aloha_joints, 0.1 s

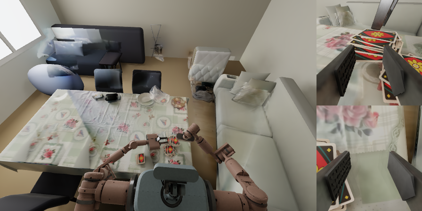R joints -40 88 43 -85 21 106 55, 505 -150 57, 35 -6 -94, -12 -99 1, 50. L joints -105 -78 138 -91 -72 29 56, 486 11 61, 32 -91 -26, -95 -33 0, 36. Camera -82 57 1199, 66 4 -75, 8 -100 1
[-1.829, -1.365, 2.411, -1.591, -1.252, 0.514, 0.976, 0.44, -0.701, 1.539, 0.747, -1.487, 0.367, 1.855, 0.952, 0.61]

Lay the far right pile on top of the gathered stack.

[-1.710, -1.298, 2.411, -1.750, -1.161, 0.505, 0.915, 0.44, -0.745, 1.570, 0.701, -1.602, 0.357, 1.929, 1.023, 0.63]
